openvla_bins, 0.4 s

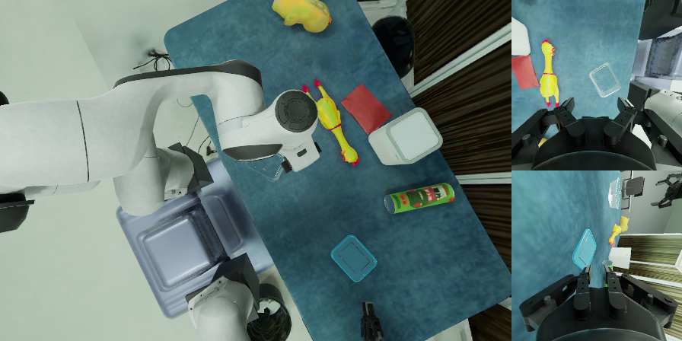R 353 435 914, 3 -88 47, 0 -47 -88, 25. L 66 -74 790, 0 6 100, -85 53 -3, 85. Camera 1044, 0 -6 -100

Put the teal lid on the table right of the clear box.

128 128 123 128 128 128 75 128 128 128 128 128 128 255
